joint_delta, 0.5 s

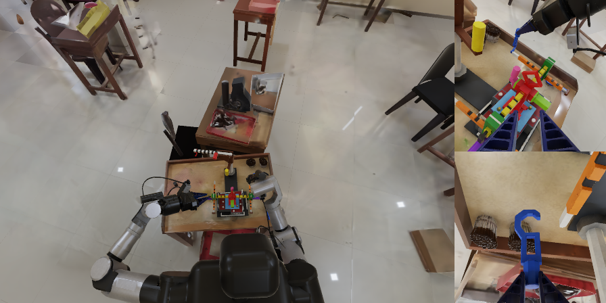R joints -45 -10 5 -93 -6 91 99, 548 -141 174, 49 1 -87, -16 98 -8, 14. L joints -20 74 -19 -110 127 42 132, 400 130 283, 35 -86 -38, -80 -48 36, 22. Camera 51 19 1338, 50 -1 -87, -4 -100 -2

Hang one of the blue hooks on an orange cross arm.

R481482565538481478661486 L500500500500500500500501
